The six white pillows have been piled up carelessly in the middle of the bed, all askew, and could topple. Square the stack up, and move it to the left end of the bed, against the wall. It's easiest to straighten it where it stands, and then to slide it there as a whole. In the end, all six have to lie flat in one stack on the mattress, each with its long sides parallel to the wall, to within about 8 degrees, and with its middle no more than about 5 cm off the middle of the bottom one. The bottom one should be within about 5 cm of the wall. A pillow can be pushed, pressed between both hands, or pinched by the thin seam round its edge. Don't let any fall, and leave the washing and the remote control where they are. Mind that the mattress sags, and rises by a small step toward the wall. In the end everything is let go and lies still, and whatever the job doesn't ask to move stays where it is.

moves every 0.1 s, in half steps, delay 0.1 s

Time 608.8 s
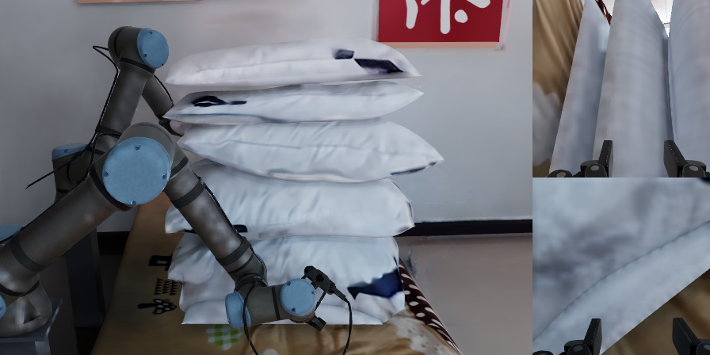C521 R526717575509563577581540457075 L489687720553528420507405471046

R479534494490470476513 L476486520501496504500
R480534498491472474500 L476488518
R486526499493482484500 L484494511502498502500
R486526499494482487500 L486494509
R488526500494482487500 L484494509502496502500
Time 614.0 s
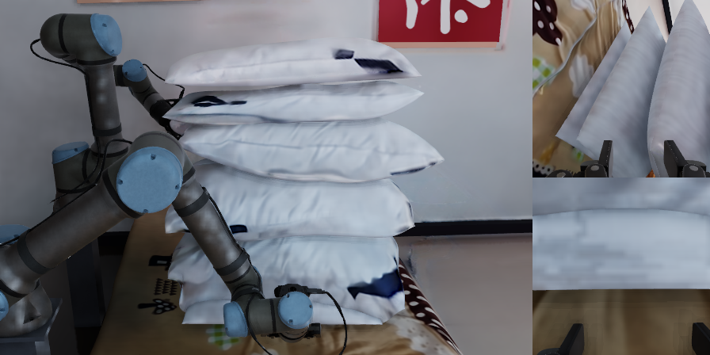C521 R520734575501570571600500499088 L431650745567548444537412469046

L391430536506484509500
L391428536506482509500
L393428536506482509500
L393430534506484511500
L393430534506484511500
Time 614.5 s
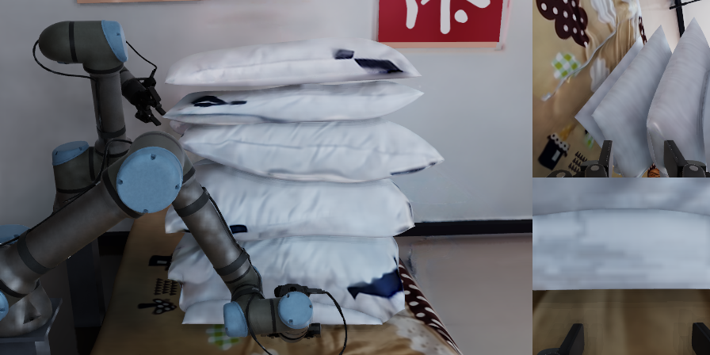C521 R520734575501570571600500499088 L409636752570555454546416470046

L392430534506484509500
L392430534506482509500
L392430534506484509500
L392430534506484511500
L402436530506486509500
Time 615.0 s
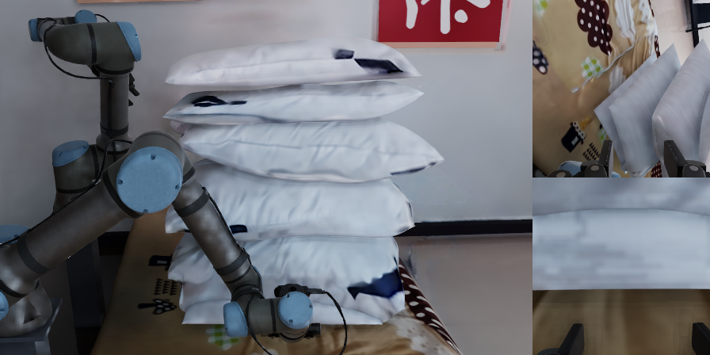C521 R520734575501570571600500499088 L385620760570562465556422473046

L411442527504486509500
L433456520503488507500
L446464518503492505500
L474482507
L489492504
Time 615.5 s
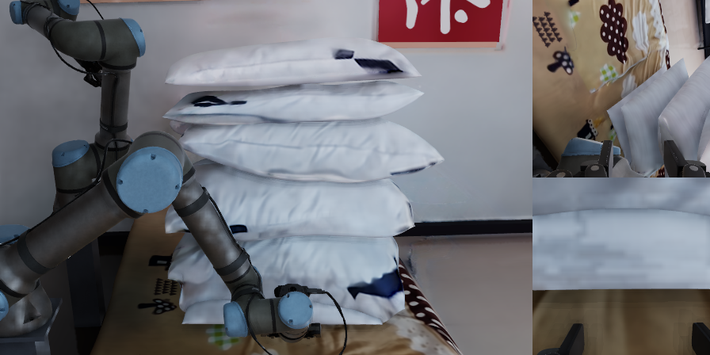C521 R520734575501570571600500499088 L367609765569567474563426476046

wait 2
R500502500
hold
R500504500
hold
R500504500
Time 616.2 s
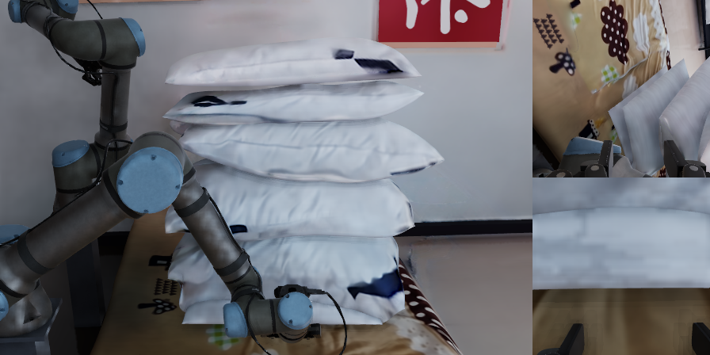C521 R520735575501570571600500499088 L367609765569567474563426476046

R502504500
R502504500
hold
R500502500
R500504500
R500500500
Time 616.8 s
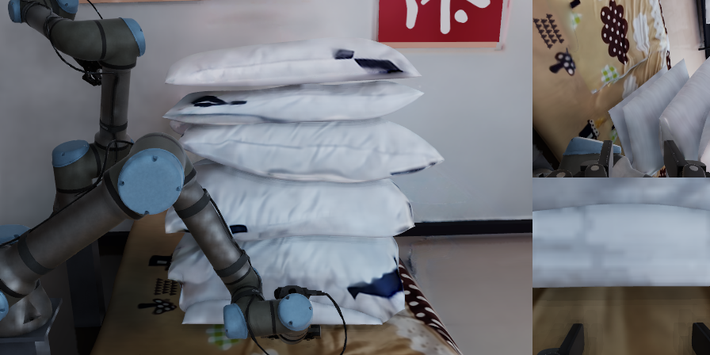C521 R520735575501570571600500499088 L367609765569567474563426476046

hold
R500498500
R500496500
R500494498
R500492498
R500494498
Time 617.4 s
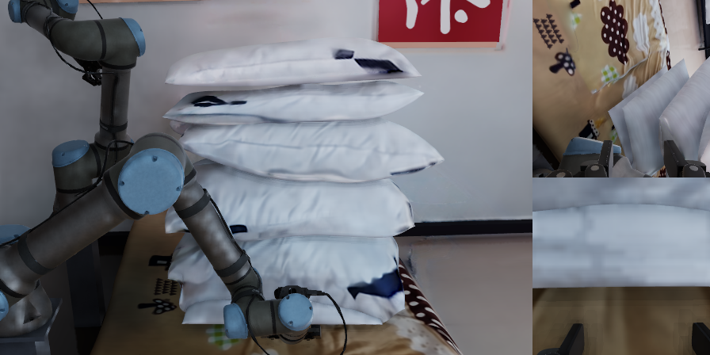C521 R520735575500570571600500499088 L367609765569567474563426476046

R502494498
R500496498
R500496498
R500490510
R500486520
R500486520
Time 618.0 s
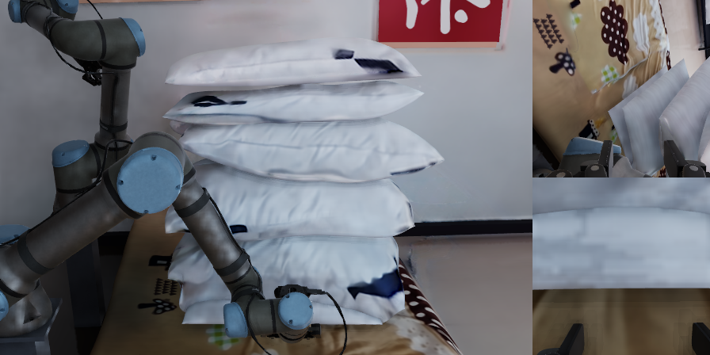C521 R520734576501570571600500499088 L367609765569567474563426476046

R500494522
R499498526
R497500524
R497502518
R497502516
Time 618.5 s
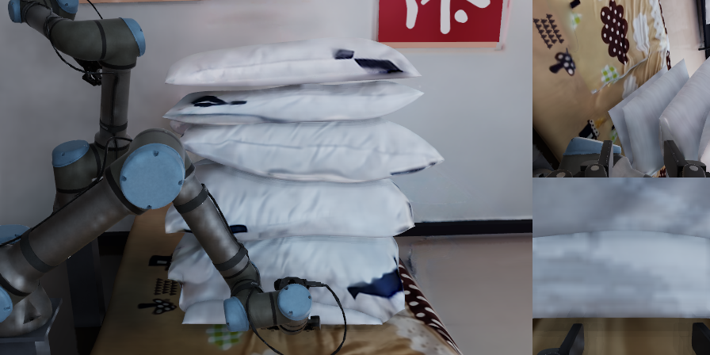C521 R520733581501570571600500499088 L367609765569567474563426476046

R496502522
R496504520
R496502522
R498502522
R497502528
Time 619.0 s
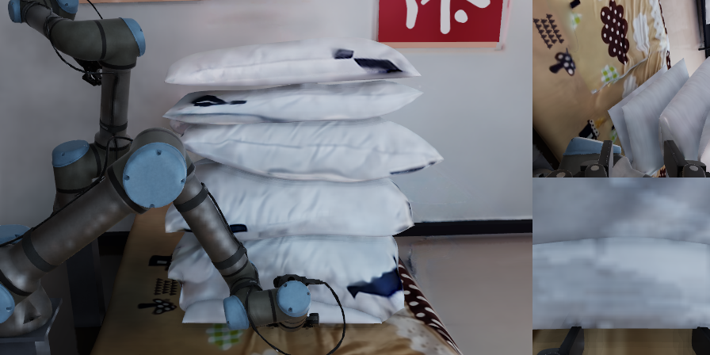C521 R520733585501571571600500499088 L367609765569567474563426476046

R495502534
R495502538
R495502538
R497502536
R497502536
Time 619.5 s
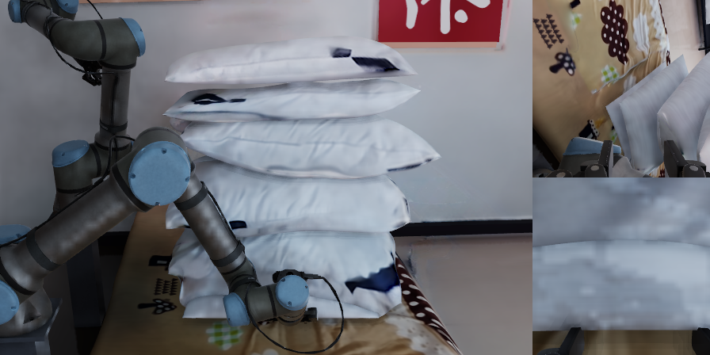C521 R519733591501571571600500499088 L367609765569567474563426476046

R497502536
R497500534
R495500534
R497500534
R497502538
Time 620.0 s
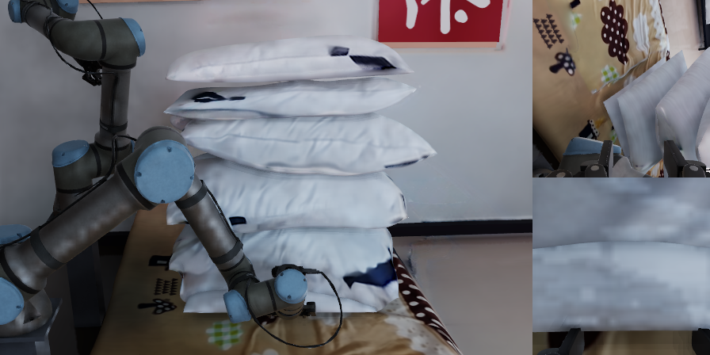C521 R518733599501571571600500499088 L367609765569567474563426476046

R497502538
R497500538
R497500536
R497500536
R499500535
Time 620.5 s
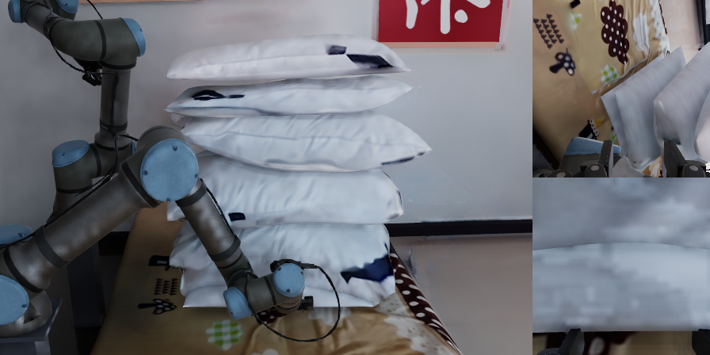C521 R518734606501571571600500499088 L367609765569567474563426476046

R500500533
R501500529
R499500526
R499498524
R500498522
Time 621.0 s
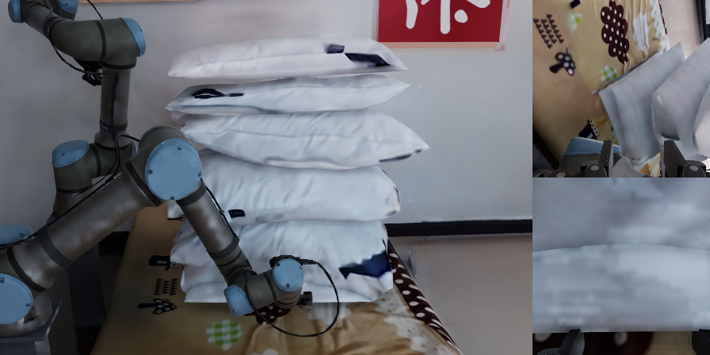C521 R517734612501571571600500499088 L367609765569567474563426476046

R500498520
R498500520
R499500518
R499500516
R499500514
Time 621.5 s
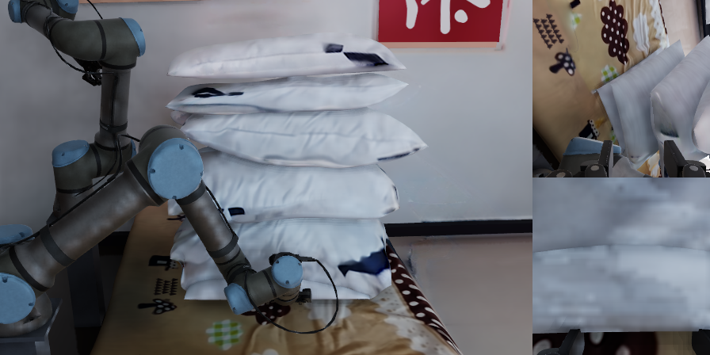C521 R517734615501571571600500499088 L367609765569567474563426476046

R501498515
R501498515
R500498512
R500500512
R500500510
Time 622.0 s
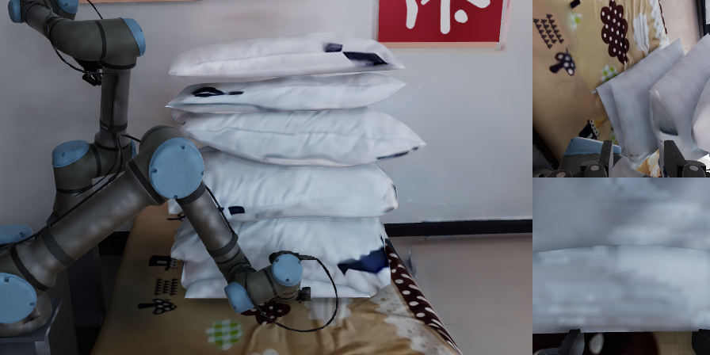C521 R517734617501571571600500499088 L367609765569567474563426476046

R500500510
R500498510
R500498510
R500498510
R500500510
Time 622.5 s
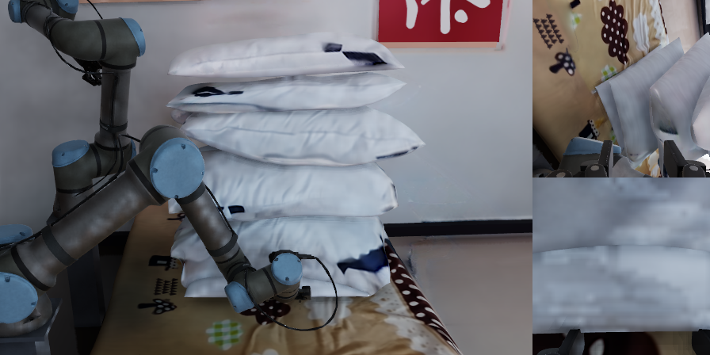C521 R517734618501571571600500499088 L367609765569567474563426476046

R500500510
R500500510
R500498510
R500498510
R500498508
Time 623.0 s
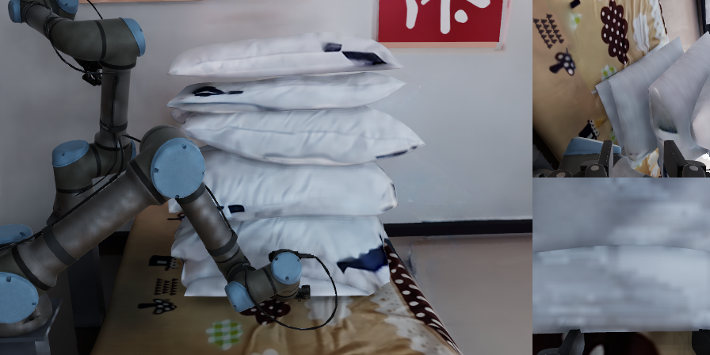C521 R517734620501571571600500499088 L367609765569567474563426476046

R501498506
R501498506
R501498504
R501498504
R501498504
R501498504
R501500504
R501500504
R499500516
R497500528
R497502538500498500500
R499502538
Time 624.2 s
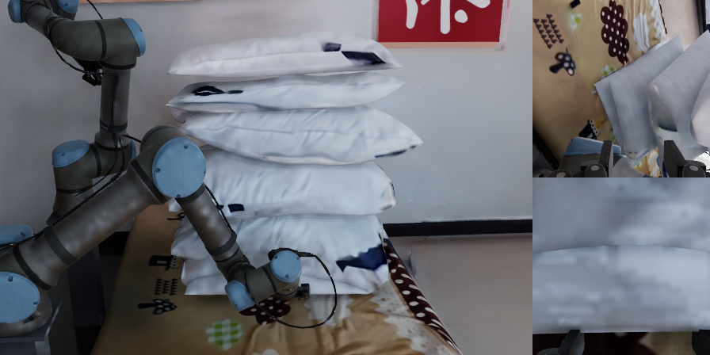C521 R516734622501571571600500499088 L367609765569567474563426476046

R497502538
R497502538500498500500
R497502538
R498500532
R496500532
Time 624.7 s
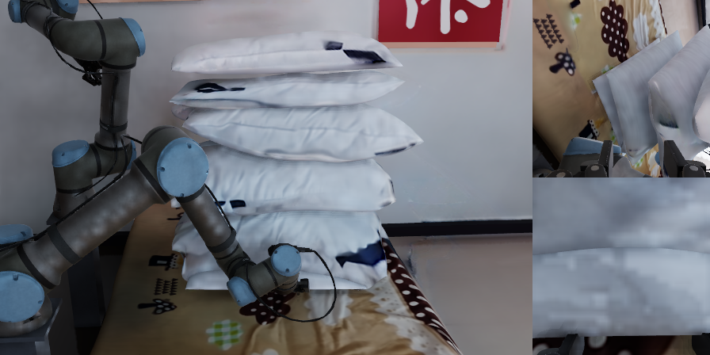C521 R516735629500571570600500500088 L367609765569567474563426476046

R497498534502498498500
R496498540
R496498540
R496498540
R498498540500496500500
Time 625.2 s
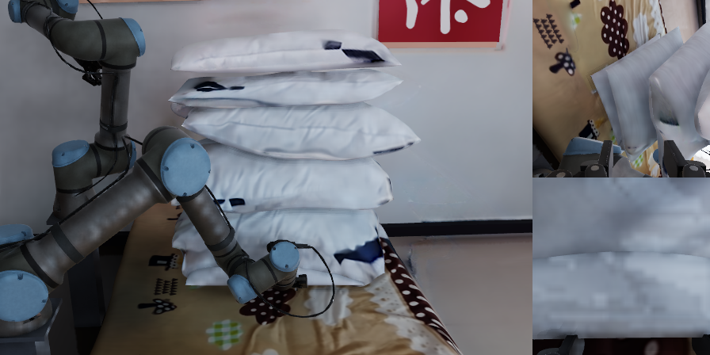C521 R515735636500571571600500500088 L367609765569567474563426476046

R498498540
R498498532
R496498532
R497496534
R498496542
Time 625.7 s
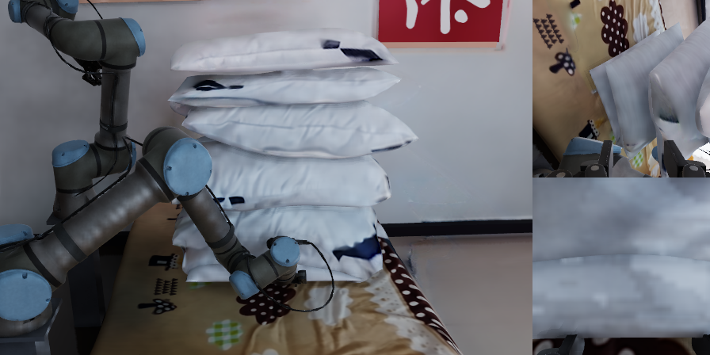C521 R515736643499571570600500501088 L367609765569567474563426476046

R498498540
R498498540
R497498538
R499496538
R498498530
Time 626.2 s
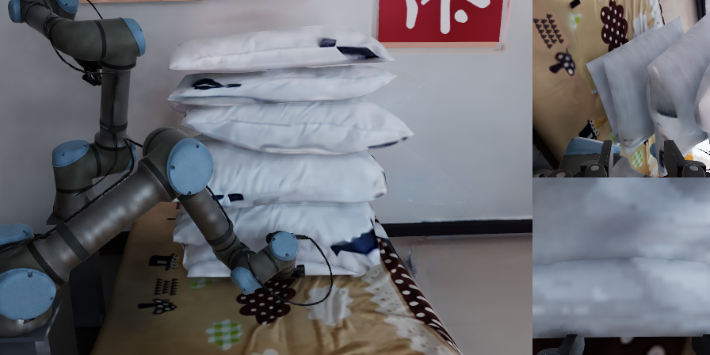C521 R514736651499571570600500502088 L367609765569567474563426476046

R498498532
R498498532
R497498538
R499498538
R497500538
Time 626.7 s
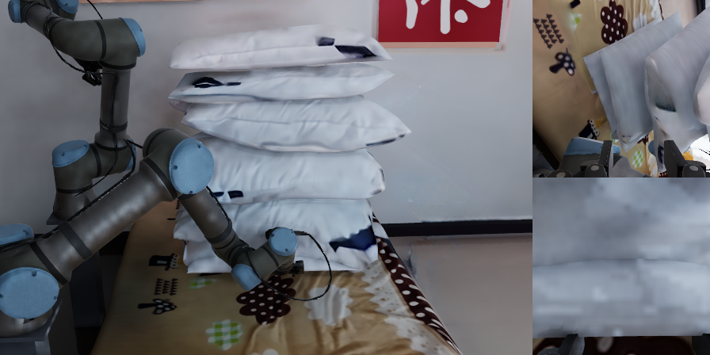C521 R514736657499571570600500502088 L367609765569567474563426476046

R499498538
R497498538
R498498532
R496500530
R498498532
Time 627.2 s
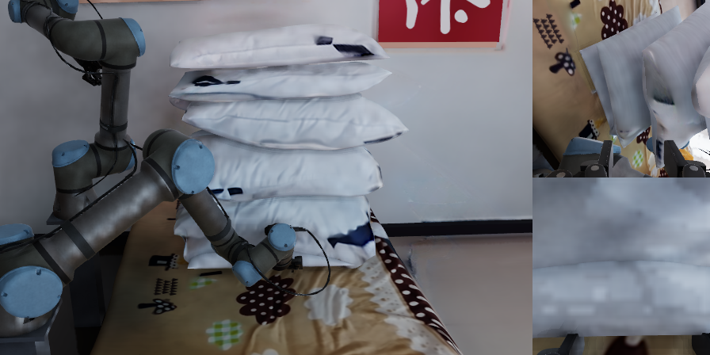C521 R513736664499571570600500502088 L367609765569567474563426476046

R497498538
R496498540
R497500538
R497500538
R497500538
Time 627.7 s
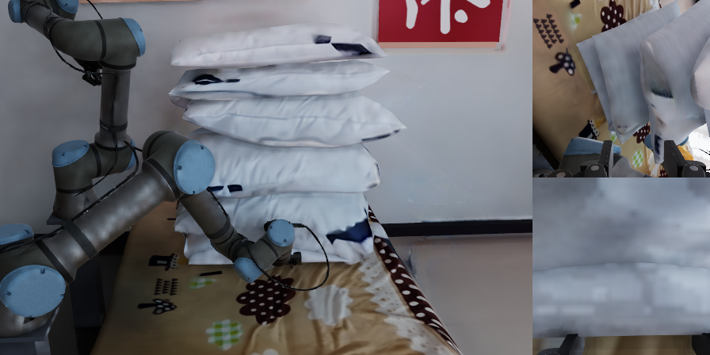C521 R513736672499571570600500502088 L367609765569567474563426476046

R496500530
R496500530
R496500532
R495500538
R497500538
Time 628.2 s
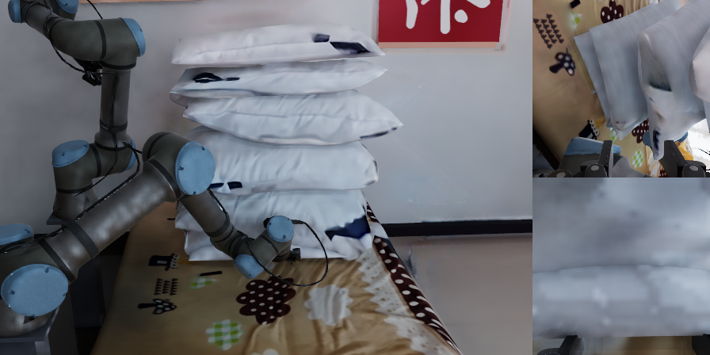C521 R512736678499571570600500502088 L367609765569567474563426476046

R497500538
R497500538
R495500538
R494500529
R496500530
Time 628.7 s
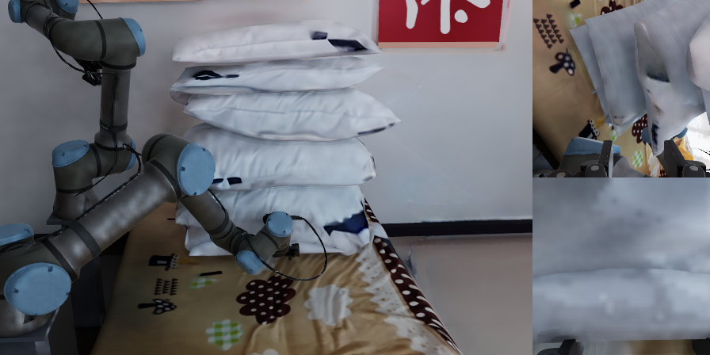C521 R511736686499571570600500502088 L367609765569567474563426476046

R496498532
R497498538
R495496538
R497496536
R495496538
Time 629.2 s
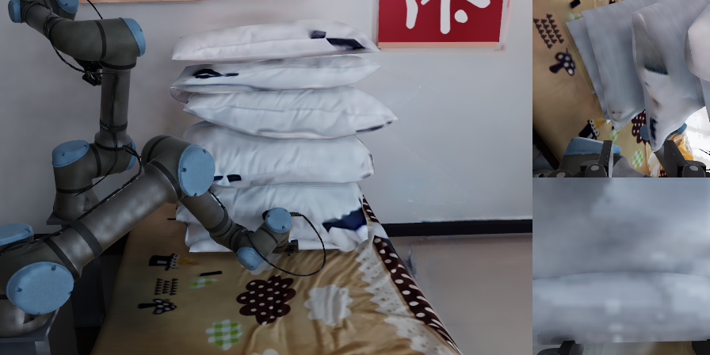C521 R511736692499571570600500502088 L367609765569567474563426476046

R495496538
R496496532
R496496530
R498494532
R495494538
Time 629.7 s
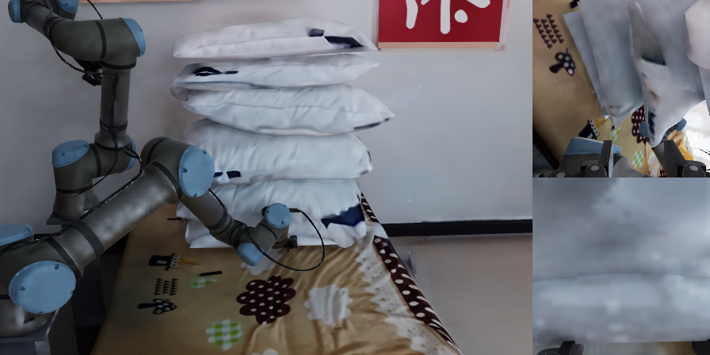C521 R510736699499571570600500502088 L367609765569567474563426476046

R495492538
R495492538
R497492538
R497492536
R498494530
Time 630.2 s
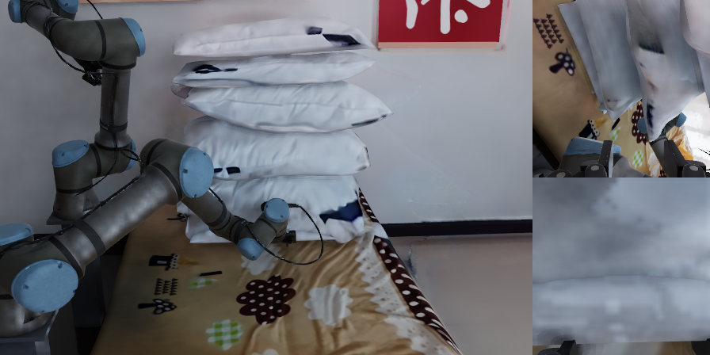C521 R510735706499571570600500502088 L367609765569567474563426476046

R497494528
R497494528
R497494528
R497494526
R498494522
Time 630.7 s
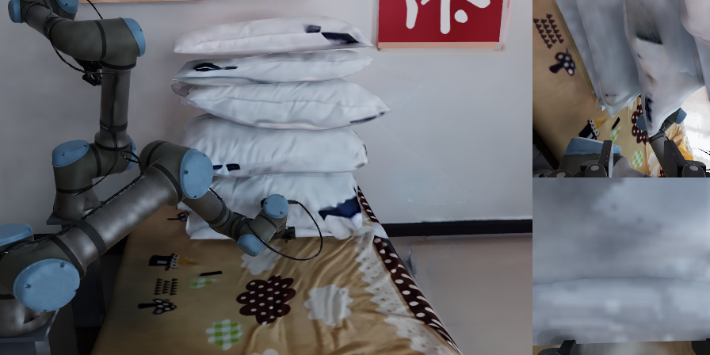C521 R509734711499571570600500502088 L367609765569567474563426476046

R498494520
R498494520
R499496518
R497496518
R497496516
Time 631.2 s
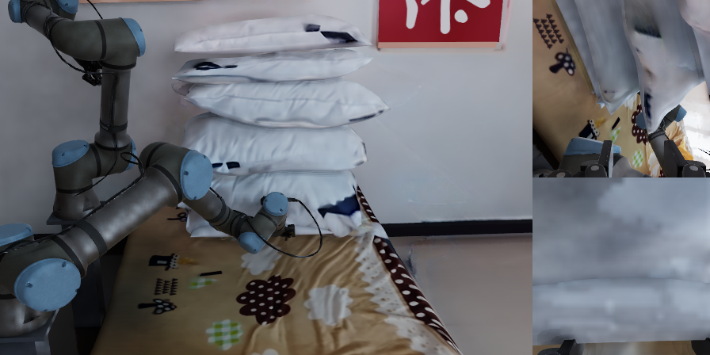C521 R509734714499571570600500502088 L367609765569567474563426476046

R497496516
R497494514
R498496512
R498494512
R500494512
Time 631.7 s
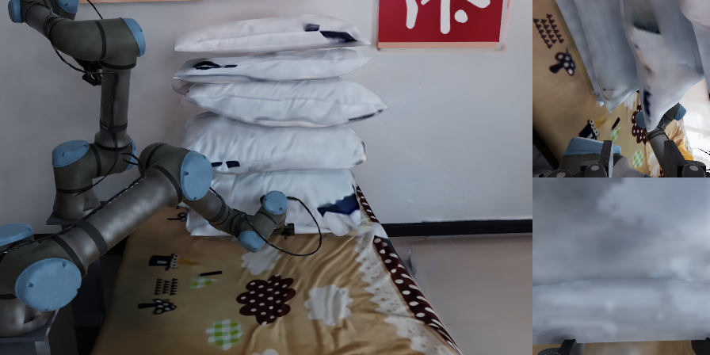C521 R509734716499571570600500502088 L367609765569567474563426476046

R500496510
R498496510
R498496510
R498496512
R498494512
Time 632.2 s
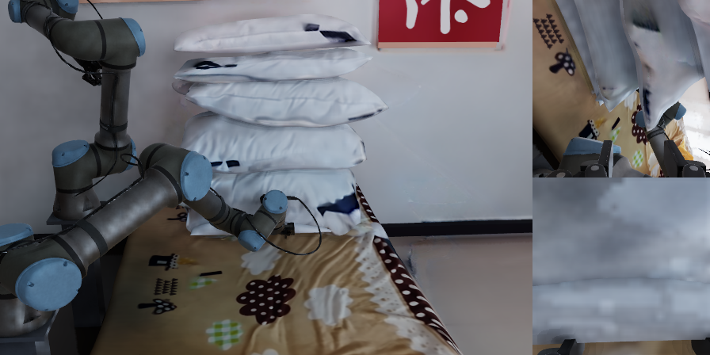C521 R509733718499571570600500502088 L367609765569567474563426476046

R498496510
R498496510
R500494510
R498496512
R498496510
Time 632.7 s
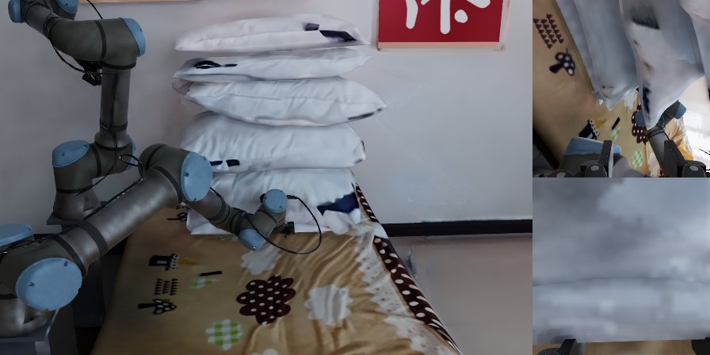C521 R509733719499571570600500502088 L367609765569567474563426476046

R498496508
R499496504
R499496504
R499496504
R499496504
R499496504
R499496504
R499496504
R497494516
R497494528
R494494540
R494494540
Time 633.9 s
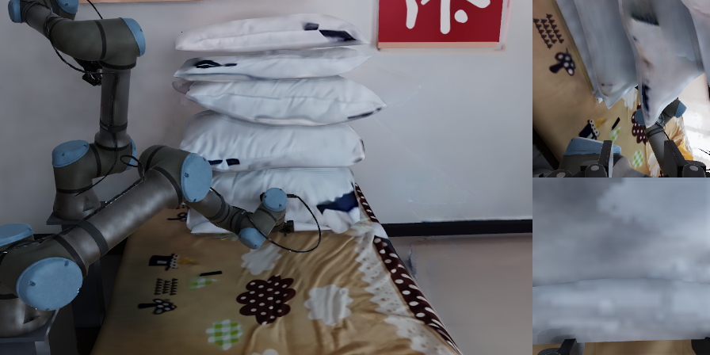C521 R508733721499571570600500502088 L367609765569567474563426476046

R495494538
R497494538
R497494538504500499500
R496494530
R496494530
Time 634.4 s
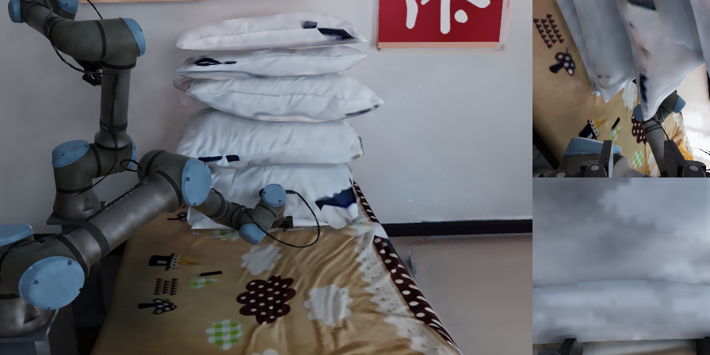C521 R508733729499571571600500502088 L367609765569567474563426476046

R496494532
R495494536
R496496532
R497496528
R497496526
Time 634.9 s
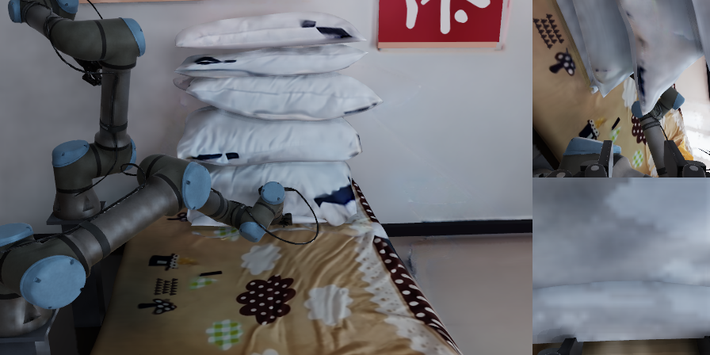C521 R507732735499570571600500501088 L367609765569567474563426476046

R495494524
R496494522
R496496520
R496496520
R497496518
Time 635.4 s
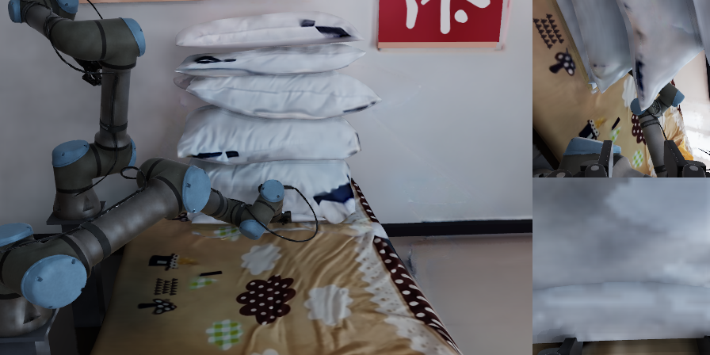C521 R507732739499570571600500501088 L367609765569567474563426476046

R497496516
R497496514
R497496514
R497494514
R498494512
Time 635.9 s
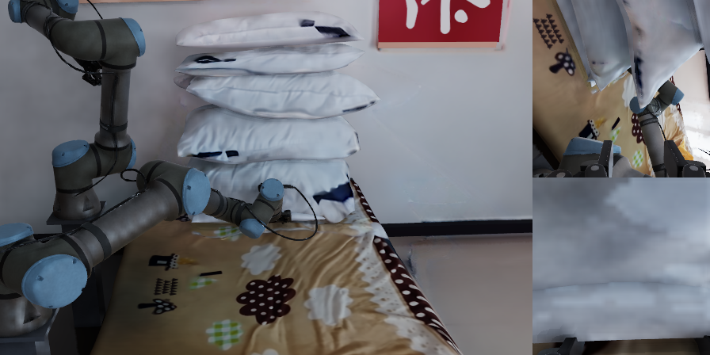C521 R507732741499570571600500501088 L367609765569567474563426476046

R498496512
R498496512
R498496512
R498494510
R498496510
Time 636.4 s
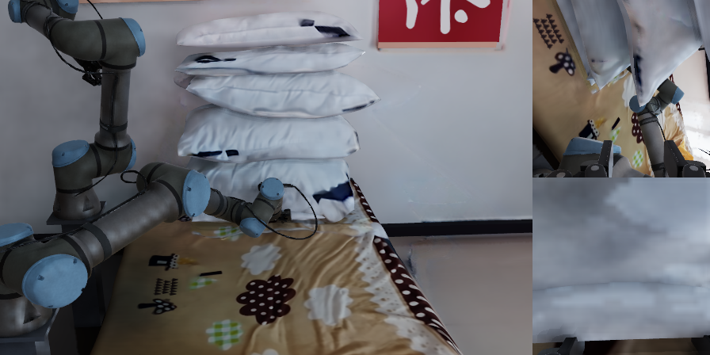C521 R507732743499570571600500501088 L367609765569567474563426476046

R498496510
R496496509
R496494509
R496494509
R498494510
